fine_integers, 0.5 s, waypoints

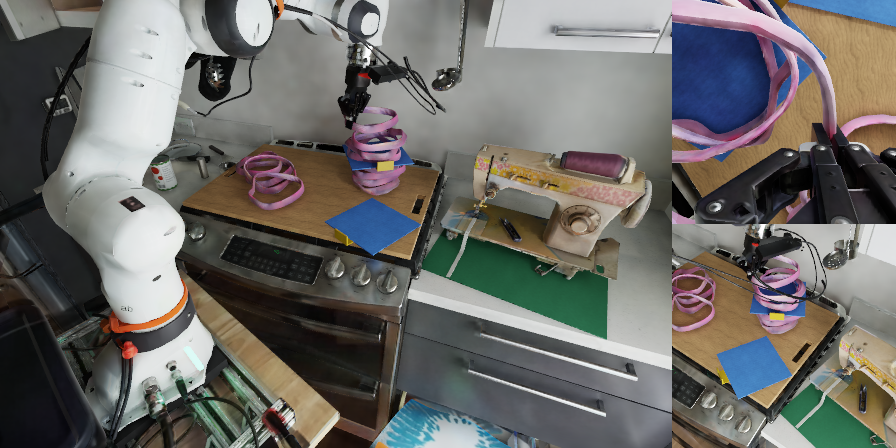R 678 129 287, -10 11 -99, -99 -7 9, 6. Camera -78 -518 646, 59 56 -59, 68 -73 -2
67792,12897,28724,-22788,21301,2352,631

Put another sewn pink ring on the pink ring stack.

69695,10293,28683,-24390,20469,1396,0
